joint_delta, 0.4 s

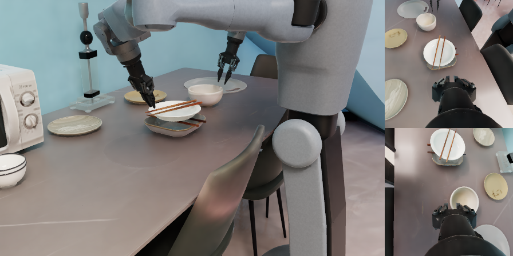R joints -119 -35 68 96 41 -17 -45, 503 -271 126, 17 22 -96, 98 0 18, 31. L joints 140 30 -101 -90 -32 14 72, 460 227 151, -8 -39 -92, -99 15 2, 18. Camera -386 1129 541, 56 -75 -36, -80 -60 0

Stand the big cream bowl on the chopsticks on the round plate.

R500498499499499500500501 L450349538505498456517501
